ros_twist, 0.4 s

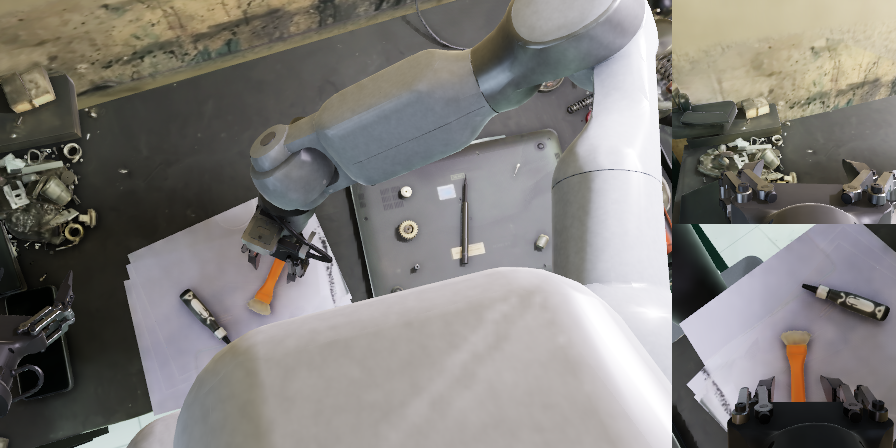R 243 45 35, -27 21 -94, 61 79 0, 53. L 293 328 221, 77 -23 -60, -28 -96 1, 89. Camera 104 -20 1125, 17 -4 -98, -25 -97 0

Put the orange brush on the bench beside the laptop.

right_twist: {linear: {x: -0.006, y: 0.004, z: -0.017}, angular: {x: 0.00, y: 0.00, z: 0.00}}
right_gripper: {position: 0.046}
left_twist: {linear: {x: 0.000, y: 0.000, z: 0.000}, angular: {x: 0.00, y: 0.00, z: 0.00}}
left_gripper: {position: 0.089}
